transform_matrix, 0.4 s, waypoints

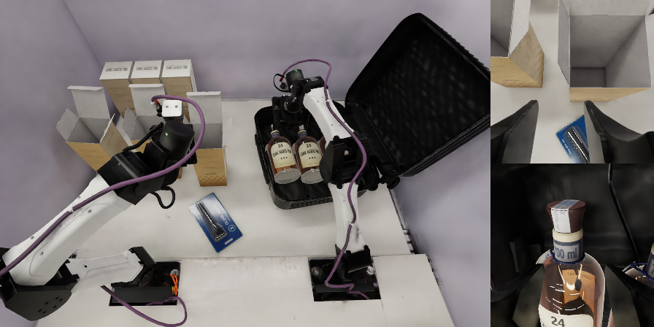R 508 -149 116, 35 21 -91, 13 -98 -17, 60. L 280 172 305, 88 5 -48, 5 -100 0, 44. Camera -108 10 852, 52 -2 -85, -1 -100 1
right matrix: 0.929 0.128 0.348 0.508 0.058 -0.977 0.206 -0.149 0.367 -0.171 -0.915 0.116; gripper: 0.060
left matrix: 0.479 0.054 0.876 0.280 0.022 -0.999 0.050 0.172 0.877 -0.005 -0.480 0.305; gripper: 0.044

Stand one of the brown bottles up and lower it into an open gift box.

right matrix: 0.951 0.140 0.277 0.503 0.082 -0.975 0.208 -0.131 0.299 -0.175 -0.938 0.055; gripper: 0.061
left matrix: 0.471 0.047 0.881 0.339 0.020 -0.999 0.043 0.171 0.882 -0.003 -0.472 0.295
